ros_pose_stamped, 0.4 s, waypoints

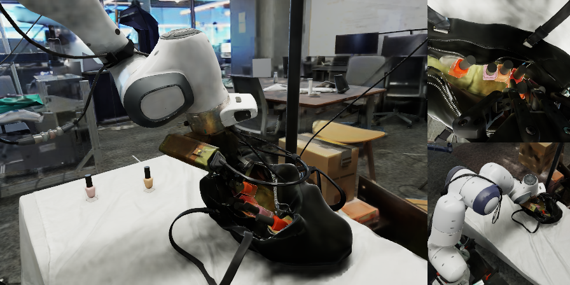R 679 5 125, 36 7 -93, -18 98 1, 17. Camera 319 -477 421, 51 80 -31, 84 -55 -4
pose: {position: {x: 0.6794, y: 0.0052, z: 0.1251}, orientation: {x: -0.085, y: 0.978, z: 0.021, w: 0.188}}
gripper: {position: 0.0172}

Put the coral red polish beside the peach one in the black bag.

pose: {position: {x: 0.6940, y: 0.0058, z: 0.1142}, orientation: {x: -0.083, y: 0.980, z: 0.014, w: 0.178}}
gripper: {position: 0.0000}
